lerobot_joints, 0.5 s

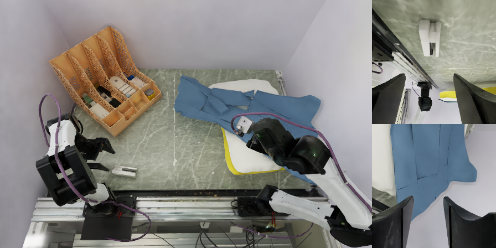R joints 48 50 72 -79 35 -29, 176 -276 295, 73 -6 -68, 61 -38 69, 45. L joints 29 81 53 -74 11 -53, 164 319 105, -8 -29 -95, 99 -15 -4, 73. Camera -182 40 963, 52 -3 -85, -1 -100 4
{"right_j1.pos": 47.6, "right_j2.pos": 49.9, "right_j3.pos": 71.7, "right_j4.pos": -78.6, "right_j5.pos": 35.2, "right_j6.pos": -29.1, "right_grip.pos": 49, "left_j1.pos": 28.6, "left_j2.pos": 81.1, "left_j3.pos": 53.0, "left_j4.pos": -74.4, "left_j5.pos": 11.4, "left_j6.pos": -52.6, "left_grip.pos": 80}

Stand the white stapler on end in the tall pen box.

{"right_j1.pos": 47.6, "right_j2.pos": 49.9, "right_j3.pos": 71.7, "right_j4.pos": -78.6, "right_j5.pos": 35.2, "right_j6.pos": -29.1, "right_grip.pos": 49, "left_j1.pos": 30.1, "left_j2.pos": 82.3, "left_j3.pos": 47.2, "left_j4.pos": -68.2, "left_j5.pos": 14.2, "left_j6.pos": -49.7, "left_grip.pos": 80}
